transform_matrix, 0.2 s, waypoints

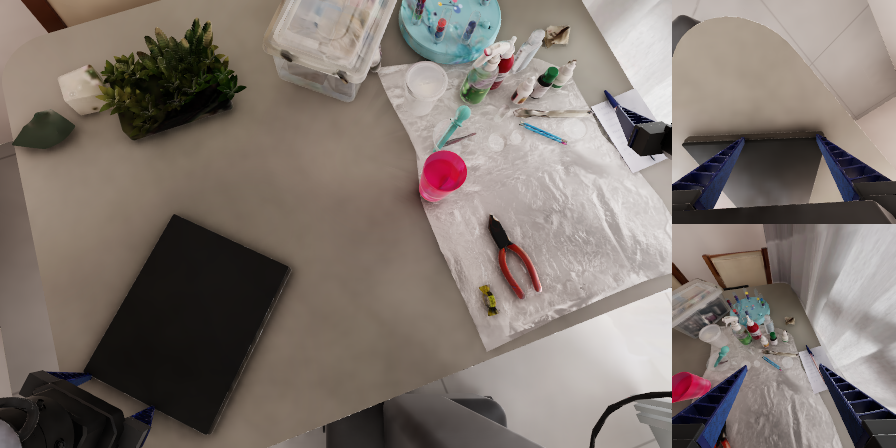R 437 -221 200, 80 12 -58, 14 -99 -1, 103. L 75 509 22, 12 -6 -99, 42 91 0, 103. Camera 148 197 708, 26 0 -97, 0 -100 0
right matrix: 0.580 0.143 0.802 0.437 0.072 -0.990 0.125 -0.221 0.812 -0.015 -0.584 0.200; gripper: 0.103
left matrix: -0.899 0.421 0.119 0.075 0.417 0.907 -0.060 0.509 -0.133 -0.004 -0.991 0.022; gripper: 0.103

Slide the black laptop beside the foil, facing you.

left matrix: -0.865 0.484 0.132 0.103 0.478 0.875 -0.077 0.506 -0.153 -0.004 -0.988 0.022
